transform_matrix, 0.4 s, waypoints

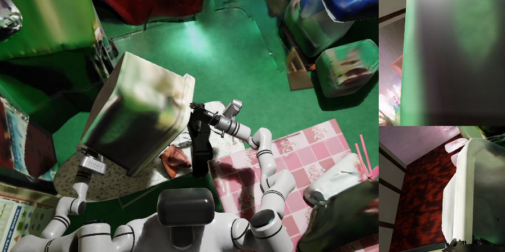R 451 -24 381, 35 88 32, -23 41 -88, 12. L 434 320 259, 97 -23 -11, -24 -70 -67, 64. Camera -7 -28 1397, 35 -1 -94, -5 -100 -1
right matrix: 0.909 -0.232 0.346 0.451 -0.229 0.415 0.881 -0.024 -0.348 -0.880 0.324 0.381; gripper: 0.012
left matrix: -0.076 -0.244 0.967 0.434 -0.677 -0.699 -0.230 0.320 0.732 -0.672 -0.112 0.259; gripper: 0.064

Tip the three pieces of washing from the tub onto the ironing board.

right matrix: 0.924 -0.236 0.300 0.435 -0.191 0.393 0.900 -0.012 -0.330 -0.889 0.318 0.378; gripper: 0.000
left matrix: -0.112 -0.226 0.968 0.436 -0.672 -0.700 -0.241 0.314 0.732 -0.677 -0.074 0.275
